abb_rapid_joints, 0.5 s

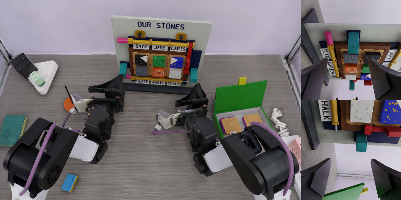R joints 25 127 49 74 16 -90, 498 -152 102, 98 18 -6, 6 2 100, 72. L joints -25 130 58 71 -22 -90, 529 99 113, 100 -4 -3, 3 -1 100, 73. Camera -11 2 861, 54 -1 -84, -1 -100 1
T_ROB_R: MoveAbsJ [25.5,126.7,48.7,74.4,15.6,-90.1], vmax, fine, tool0;
T_ROB_R: g_MoveTo 72.1;
T_ROB_L: MoveAbsJ [-24.6,130.4,58.0,70.9,-22.4,-89.7], vmax, fine, tool0;
T_ROB_L: g_MoveTo 72.8;

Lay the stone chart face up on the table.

T_ROB_R: MoveAbsJ [25.4,127.0,50.6,75.1,14.9,-90.7], vmax, fine, tool0;
T_ROB_R: g_MoveTo 72.2;
T_ROB_L: g_MoveTo 72.2;
